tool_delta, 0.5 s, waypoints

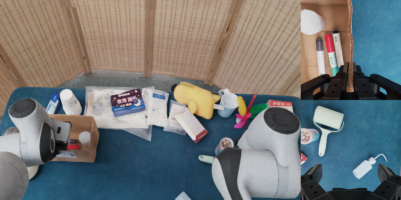R 281 817 229, 3 100 -2, -3 -2 -100, 85. L -327 971 339, 0 100 -1, -4 -1 -100, 4. Camera 1126, 2 87 50, 100 -2 0

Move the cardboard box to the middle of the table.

L500501495500500499496
